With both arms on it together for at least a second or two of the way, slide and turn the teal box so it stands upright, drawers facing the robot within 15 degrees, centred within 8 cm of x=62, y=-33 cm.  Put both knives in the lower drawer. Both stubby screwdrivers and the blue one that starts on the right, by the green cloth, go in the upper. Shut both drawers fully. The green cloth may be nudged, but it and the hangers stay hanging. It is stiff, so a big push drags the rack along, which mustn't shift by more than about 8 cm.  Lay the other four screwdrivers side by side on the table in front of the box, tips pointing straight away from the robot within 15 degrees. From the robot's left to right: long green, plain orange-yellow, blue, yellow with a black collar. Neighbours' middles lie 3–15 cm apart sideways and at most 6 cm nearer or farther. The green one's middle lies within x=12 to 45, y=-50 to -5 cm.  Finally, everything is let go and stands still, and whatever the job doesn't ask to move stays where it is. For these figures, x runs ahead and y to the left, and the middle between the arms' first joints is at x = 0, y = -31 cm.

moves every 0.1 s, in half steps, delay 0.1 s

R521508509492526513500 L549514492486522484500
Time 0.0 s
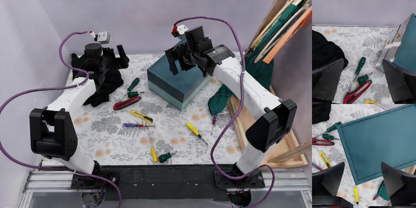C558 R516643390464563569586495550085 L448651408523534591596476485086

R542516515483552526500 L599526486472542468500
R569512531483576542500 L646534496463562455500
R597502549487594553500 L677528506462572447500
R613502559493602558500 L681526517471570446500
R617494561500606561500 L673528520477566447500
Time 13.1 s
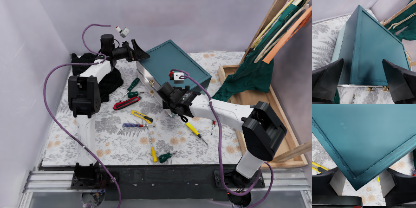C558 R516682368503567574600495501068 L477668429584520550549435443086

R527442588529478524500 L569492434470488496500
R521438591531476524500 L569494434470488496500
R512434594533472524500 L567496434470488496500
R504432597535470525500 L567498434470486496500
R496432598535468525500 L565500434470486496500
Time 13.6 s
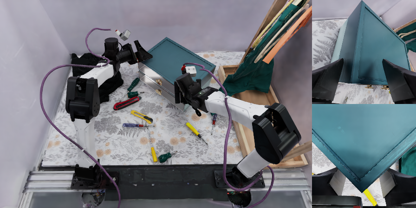C558 R529683376496568573600496509068 L479669428571526565562434458086

R484424607539466525500 L563502431470486496500
R475416616541464525500 L563504433470484494500
R467416619543462526500 L559504433472484494500
R460416620541460525500 L559506433472482494500
R457418619541460525500 L559508431472484494500
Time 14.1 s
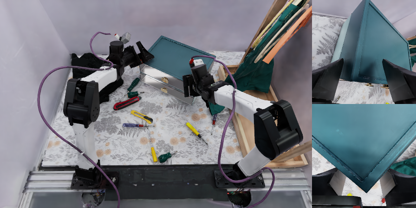C558 R537683387488568572598497519068 L478670426554532577572435476086

R451418615539456525500 L559510429470484494500
R444426606535456525500 L559512429470484494500
R437434597531454524500 L558516427469482494500
R432436594529454524500 L558514427469482492500
R426438589527452524500 L557512429471482492500
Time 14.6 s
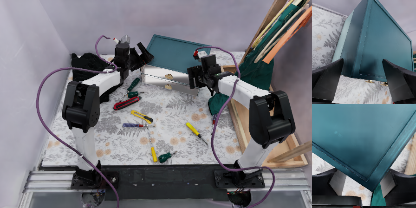C558 R543683399481569570596497528068 L477670424535538586577437497086

R418442586525452523500 L557504435475482491500
R411444581525450525500 L560498439481482490500
R408446561523454527500 L564496442483492488500
R404446554523458527500 L566494442488498486500
R403446546523460527500 L570490442490504485500
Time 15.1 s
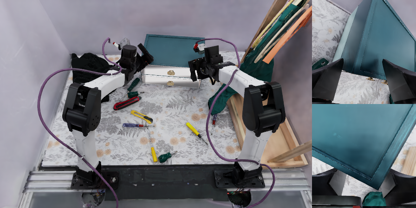C558 R544683410476569568593496536068 L476671422517543589577439515086

R403446546522462529500 L574490443490508485500
R401444546524464529500 L576488445492510485500
R402444542524464529500 L580486446492512483500
R400442540524466529500 L583486446494514483500
R400442540526466530500 L589486447494518483500
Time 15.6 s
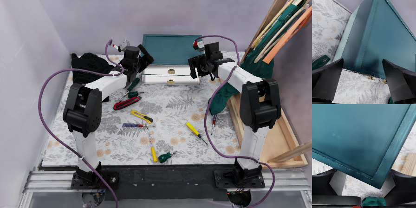C558 R544684414475569568592496539068 L475672421510544589576439522086

R396440539526466530500 L593486449494520481500
R399440535526468530500 L593486449494522481500
R397440531526468530500 L593484449494524481500
R400440528526468530500 L593484451494524481500
R400440526524468529500 L595484452494526481500
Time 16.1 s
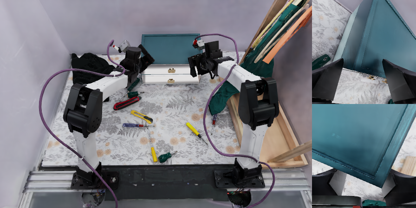C558 R544684416474569568592496539068 L475672421507544590576440524086

R400440526524468529500 L595486452494526481500
R400440526524468529500 L595484452494526481500
R400440524524468529500 L595484452494526481500
R400440524524468529500 L595484452494526481500
R400440524524468529500 L595484452494526481500
R400440524526468530500 L595484452494526481500
R398440523524468529500 L595484452494526481500
R398440523524468529500 L595484452494526481500
R400440524524468529500 L595484452495526479500
R426444515521476523500 L572482473496520485500
R449448504518482516500 L549480494497512490500
R472462496512488514500 L526476515501506492500
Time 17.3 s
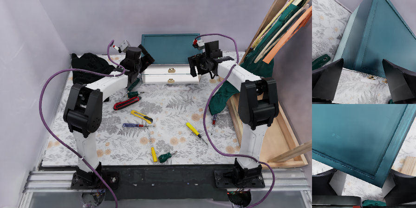C558 R544684416474569568592496539068 L475672421507544589576440524086

R494476487509492509500 L501472538505500493500
R513490475501498506500 L484488544502502500500
R531506464496502501500 L468504544497504508500
R524516424482502496500 L472496500485524522500
R519526385469500488500 L475488457475544537500
